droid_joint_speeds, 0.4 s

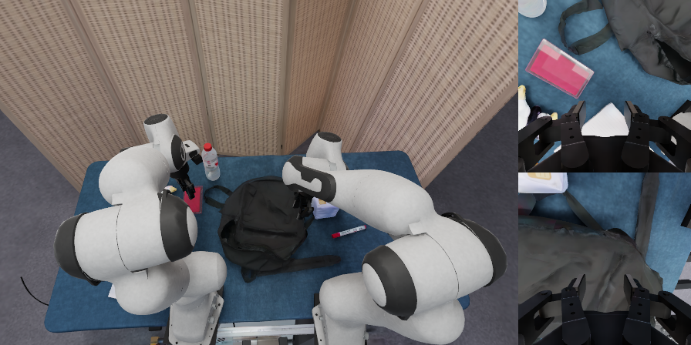R joints 13 -18 9 -155 20 124 40, 300 -82 188, -26 15 -95, -94 -24 22, 45. L joints 11 -18 5 -154 -4 124 19, 335 326 194, -17 -14 -98, -70 -69 21, 45. Camera -185 29 1160, 54 4 -84, 9 -100 1

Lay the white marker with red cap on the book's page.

[-0.18, -0.07, -0.24, -0.13, -0.15, 0.12, -0.35, 0.47, -0.13, -0.10, 0.00, -0.07, -0.11, 0.11, 0.26, 0.47]
